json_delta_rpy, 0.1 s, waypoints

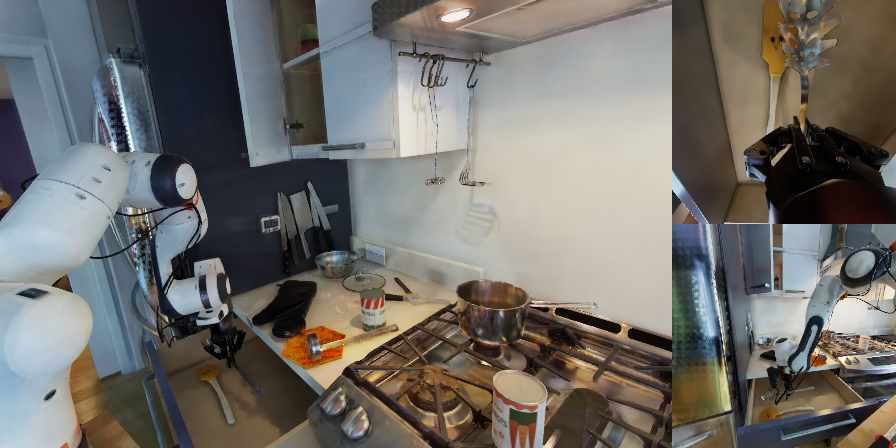R 466 301 -100, -2 -11 -99, 99 -16 -1, 12. Camera -8 -572 552, 75 62 -24, 62 -78 -8

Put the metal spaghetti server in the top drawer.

{"arm": {"position": {"x": 4.5, "y": 10.7, "z": -35.8}, "rotation": {"roll": 0.1, "pitch": 0.0, "yaw": -0.2}, "grip": 0.00}}
